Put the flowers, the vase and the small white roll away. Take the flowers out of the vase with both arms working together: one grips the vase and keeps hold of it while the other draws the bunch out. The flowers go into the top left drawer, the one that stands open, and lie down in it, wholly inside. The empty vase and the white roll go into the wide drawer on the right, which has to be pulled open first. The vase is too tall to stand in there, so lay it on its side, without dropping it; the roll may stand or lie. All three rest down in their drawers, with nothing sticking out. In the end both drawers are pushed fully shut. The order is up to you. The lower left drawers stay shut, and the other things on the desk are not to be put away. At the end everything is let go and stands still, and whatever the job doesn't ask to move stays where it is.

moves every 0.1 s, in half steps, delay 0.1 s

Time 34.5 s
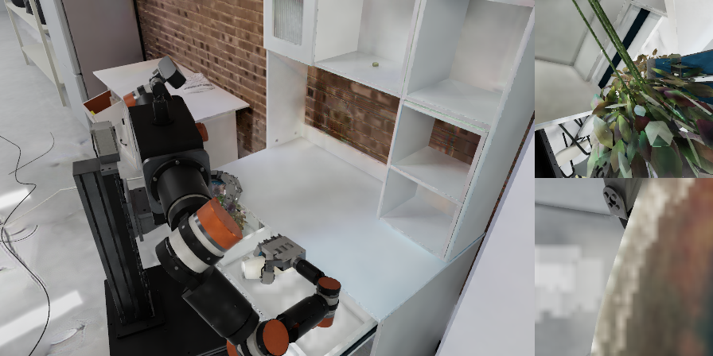C535 R498773479491599486506487401003e500729395 L445747550492566425599496486046e398734666

R501558503 L494570510537494493500e501496507
R506548502 L494566510535496495500e506494507
R507538505 L492560510532498496500
R509536506 L493560512530498499500
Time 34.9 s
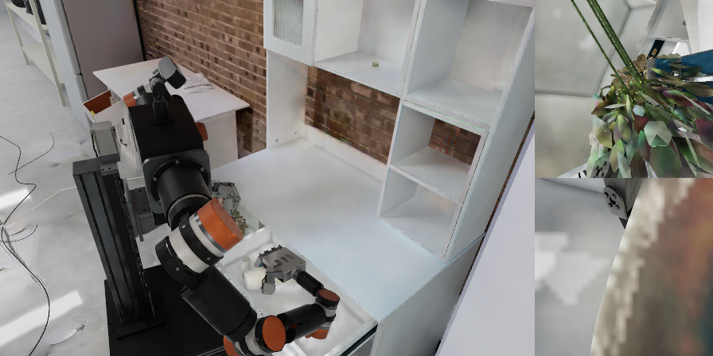C535 R499784480490599486506487401003e499732400 L444762552498585447599495488046e397734668

R507534505 L493558512528498500500
R503524503 L491554511526500500500
R503514503 L489554511523502503500e513496501
R502506501500500500514 L490552513520502504500e520494499
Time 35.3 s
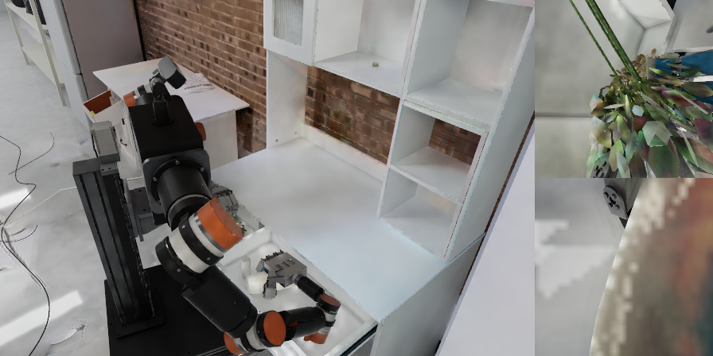C535 R500790481490599486506486401003e500733404 L442775555497594465599498488046e396734668

R500500500500500500509 L493548512519502506500
R500500500500500500509 L493548512517502507500
R500500500500500500505 L493546512515502506500
R500500500500500500510 L491546511514502508500
